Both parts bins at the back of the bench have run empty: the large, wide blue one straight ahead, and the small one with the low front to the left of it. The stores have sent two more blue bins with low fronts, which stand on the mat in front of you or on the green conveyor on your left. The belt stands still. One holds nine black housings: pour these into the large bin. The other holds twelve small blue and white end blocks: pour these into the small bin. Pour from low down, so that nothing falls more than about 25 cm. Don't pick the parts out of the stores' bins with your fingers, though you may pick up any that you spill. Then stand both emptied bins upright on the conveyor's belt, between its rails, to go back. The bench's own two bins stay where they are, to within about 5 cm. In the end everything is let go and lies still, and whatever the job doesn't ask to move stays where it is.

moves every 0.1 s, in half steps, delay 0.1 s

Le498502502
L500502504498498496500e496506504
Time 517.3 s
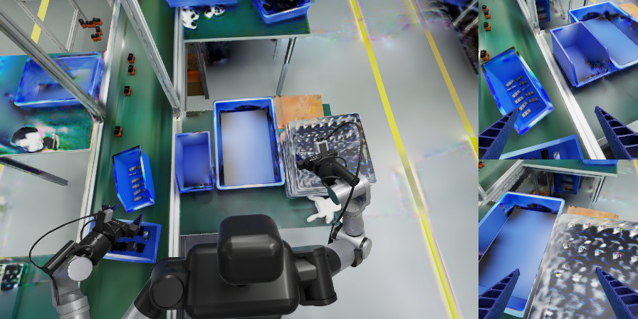C571 R572741347472558576594501534104e606742252 L393741284526558578595499469103e402701171

L501506510497496490500e489512509
L500508514496494485500e484518514
L500510518494492481500e482524518
L499510522494490479500e477528524
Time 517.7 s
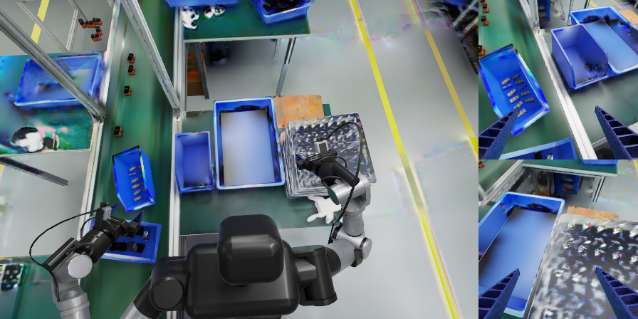C571 R572741347472558576594501534104e606742252 L393742286527557577596490473103e400703173

L501512528493488475500e475532529
L500514532489486473500e472534535
L502514536487486470500e469534541
L501512540487484470500e471534545
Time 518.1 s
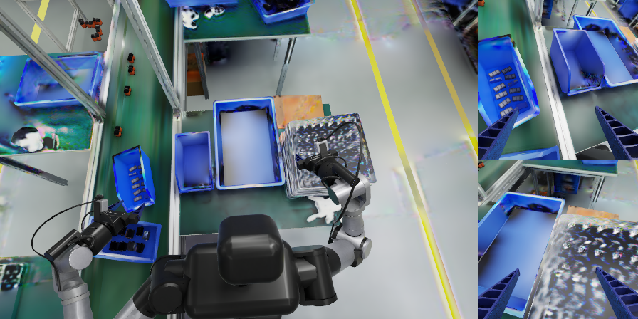C571 R572741347472558576594501534104e606742252 L394745292531557576594470484103e395710179

L501514542485482470500e470532549
L501512544483482470500e470530555
L501510546481482472500e471526559
L500506550481480474500e471522563
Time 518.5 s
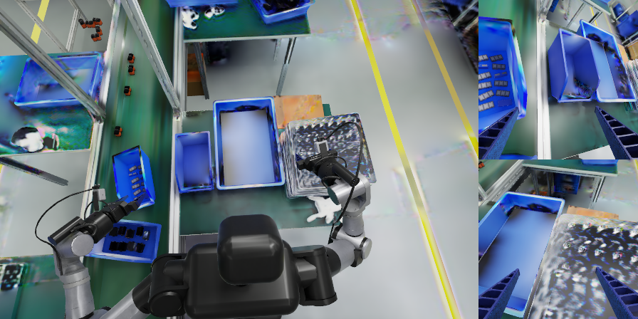C571 R572741347472558576594501534104e606742252 L394748300533559574586449502103e389716190

L500504550481478474500e475518564
L498502550481478476500e477514564
L494500550480476478500e479508564
L493496547480476480500e481504562
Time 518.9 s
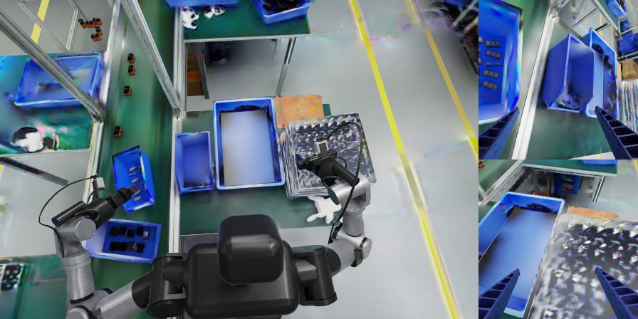C571 R572741347472558576594501534104e606742252 L394749310533564570573436524103e384719202

L491494545480476482500e483500560
L489490543482474484500e485496557
L489486541485474486500e488494551
L488486537487476486500e491492545
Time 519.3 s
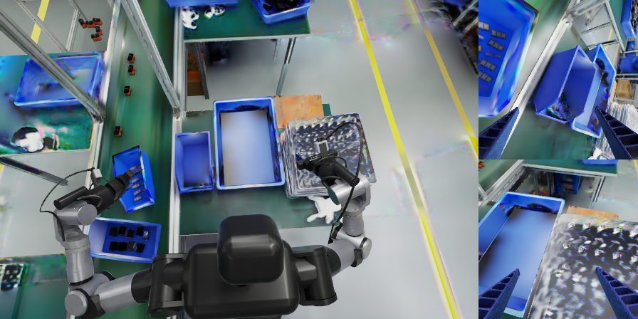C571 R572741347472558576594501534104e606742252 L392747319528569567557432546103e380719214

L488486533487478488500e493490542
L487486527489480491500e494488538
L489484523493482493500e497490530
L488488517493484495500e497492524
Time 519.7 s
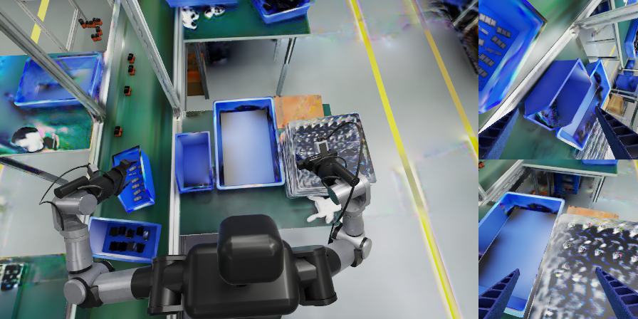C571 R572741347472558576594501534104e606742252 L389744325523572565543432560103e379717222

L492492513494488497500e498492518
L495494507498494498500e499494510
L498498502e500498504
hold
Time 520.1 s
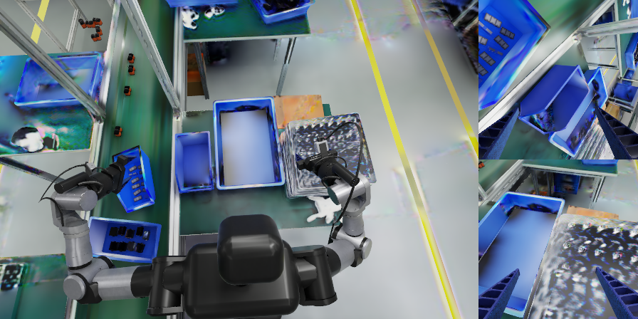C571 R572741347472558576594501534104e606742252 L388743327521574564537433565103e379716225

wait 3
L500500502498498500500e500498502
L498502502496496496500e500500504
L496510504495492493500e501502506
L495516506491486489500e501506510
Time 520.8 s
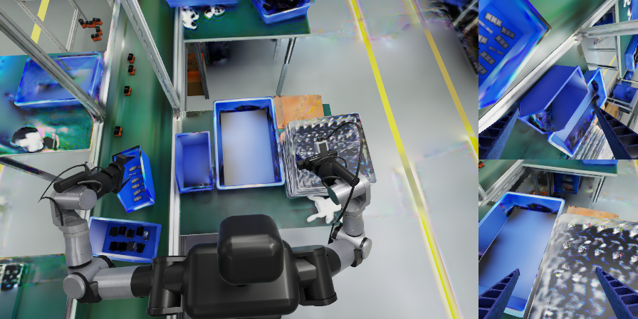C571 R572741347472558576594501534104e606742252 L387743328521574564534434566103e379716225

L495520507490482485500e502508514
L495524507488478483500e502508516
L495528509484474480500e504508521
L495532509482470478500e503508525
